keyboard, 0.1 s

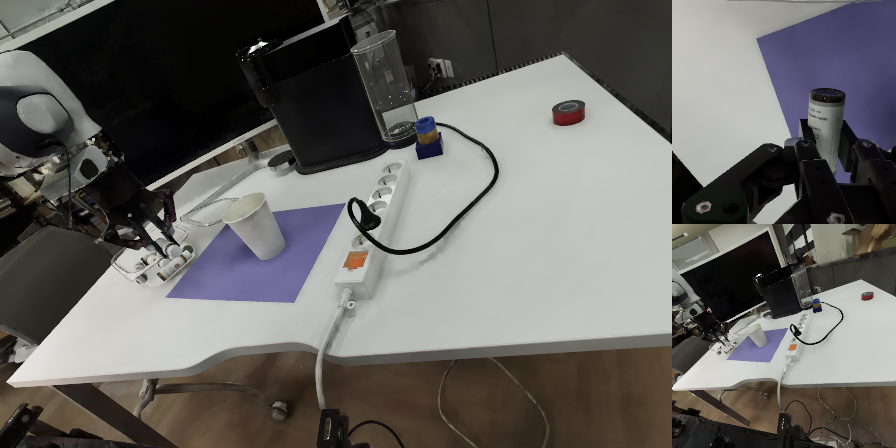R -443 268 517, 1 100 0, 66 -1 75, 23. Camera 376, -22 53 82, 93 38 0

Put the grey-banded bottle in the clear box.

> a6 r1 w5 q1 x23
